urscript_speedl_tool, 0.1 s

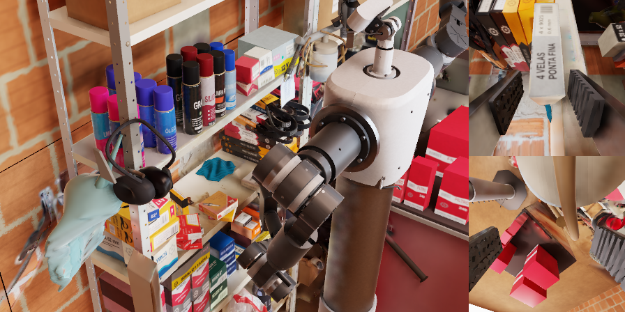R 385 876 1986, 2 100 -1, -8 1 100, 80. L 96 1345 1745, -18 1 98, 0 100 -1, 40. Camera 1360, 0 57 82, 100 0 0

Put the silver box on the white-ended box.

speedl(in_tool([0.000, 0.000, 0.000, 0.00, 0.00, 0.00]), a=5) # right
rq_move(0) # right
speedl(in_tool([-0.005, 0.008, -0.006, 0.00, 0.00, 0.00]), a=5) # left
rq_move(237) # left
